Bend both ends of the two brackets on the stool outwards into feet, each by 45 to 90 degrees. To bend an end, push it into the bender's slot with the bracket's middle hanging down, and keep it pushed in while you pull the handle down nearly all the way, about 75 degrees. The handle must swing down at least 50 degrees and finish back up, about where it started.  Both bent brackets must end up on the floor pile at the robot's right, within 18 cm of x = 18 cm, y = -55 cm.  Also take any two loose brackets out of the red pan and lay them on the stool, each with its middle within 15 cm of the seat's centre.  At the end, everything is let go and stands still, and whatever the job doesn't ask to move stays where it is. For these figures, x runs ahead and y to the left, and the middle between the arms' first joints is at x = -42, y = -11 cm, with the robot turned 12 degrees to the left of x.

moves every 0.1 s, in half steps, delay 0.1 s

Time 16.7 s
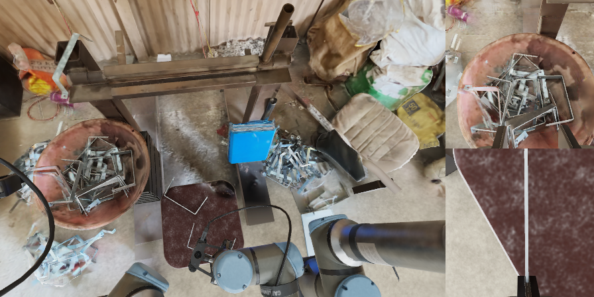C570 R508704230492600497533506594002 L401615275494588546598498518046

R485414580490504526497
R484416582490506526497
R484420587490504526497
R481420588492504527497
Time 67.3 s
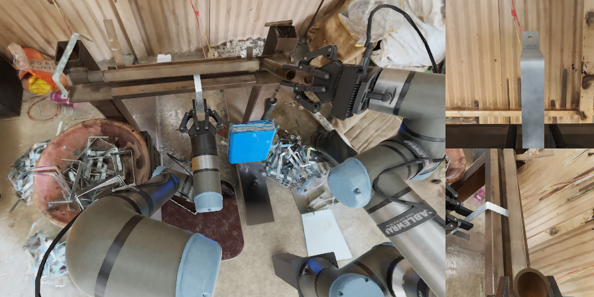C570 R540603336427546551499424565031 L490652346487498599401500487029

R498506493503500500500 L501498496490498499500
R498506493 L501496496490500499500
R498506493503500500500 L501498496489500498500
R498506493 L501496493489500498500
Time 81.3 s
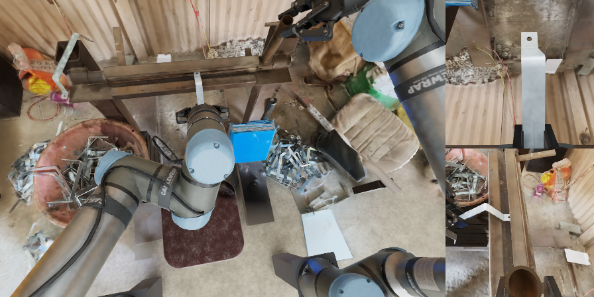C570 R536590356433573515494475597031 L492638333490572568401500485018

R498496509493500499500 L498492493496498499490
R498496509494500498500 L500492494
R498496509496500499500 L500494494496500499490
R499496507496500499500 L500494494
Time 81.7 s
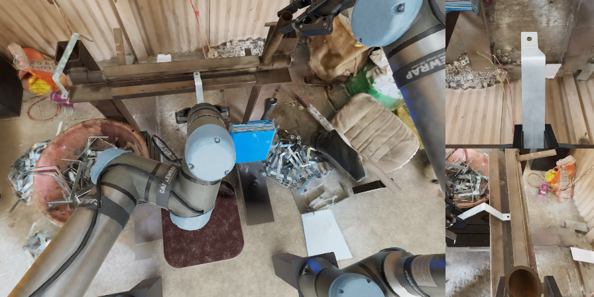C570 R536589358434574512494479598031 L492637332490574566401500484018

R499496507 L500494494496500499490
R499498504496500499500 L498494496
R499498504 L500494497496500499490
R499498504494500500500 L498496496
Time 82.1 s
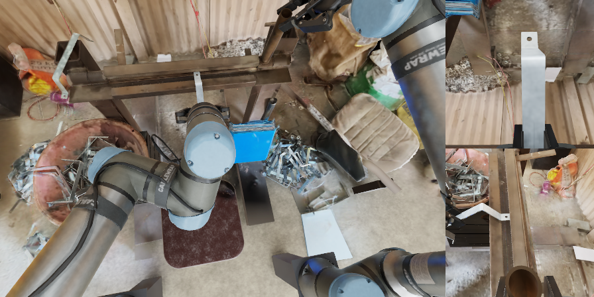C570 R535589359434574510494481598031 L492637331490576565401500485018

R500496506 L500496497
R500496506 L498496496497500500490
R499498504497500500500 L498496496
R499498504 L500494494496500499490
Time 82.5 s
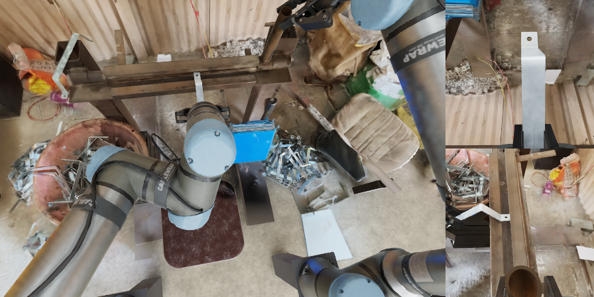C570 R535589360434574508494483598031 L492637331490577563401500485018

R499498504496500499500 L498496496
R499496504 L498494496
R499496504496500499500 L498496496497500500490
R499498504 L498496496
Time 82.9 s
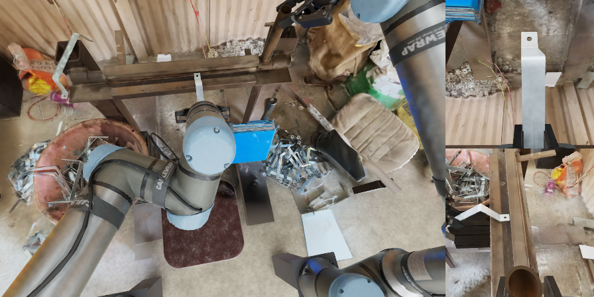C570 R535589361434575507494486599031 L492636330491578562401500485018

hold
hold
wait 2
L500492494
L502486489
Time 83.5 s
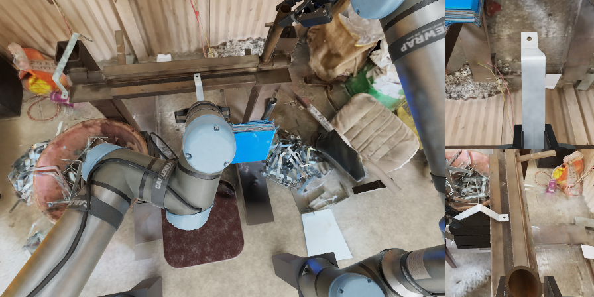C570 R535589361434575506494487599031 L492636330491579561401500485018

L503474479
L505466473
L507448456
L511436443
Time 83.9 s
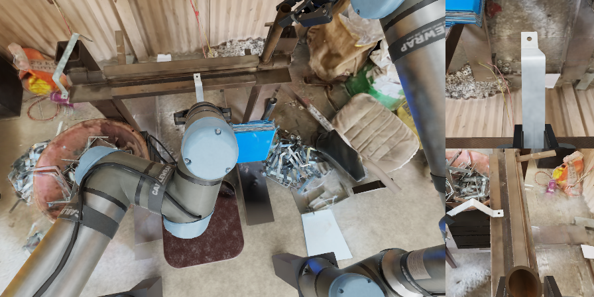C570 R535589361434575506494487599031 L493631326491579561401500485018

L510432437
L509438441
L505464464504464471490
L502484486509428444490
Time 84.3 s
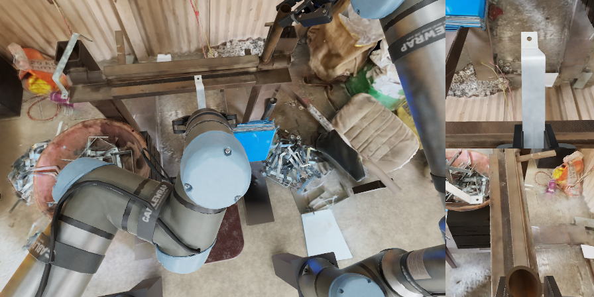C570 R535589361434575506494487599031 L494619315491579561402502483018

L500502500511404424490
L501502501511404427490
L501502501510406426490
L501502501510404426490
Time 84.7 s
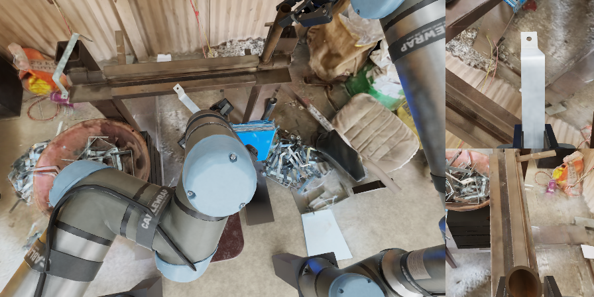C570 R535589361434575506494487599031 L494618314491578561436542436018

L500502500511404424490
L500502500513404426490
L501502499511406427490
L503504500511406427490
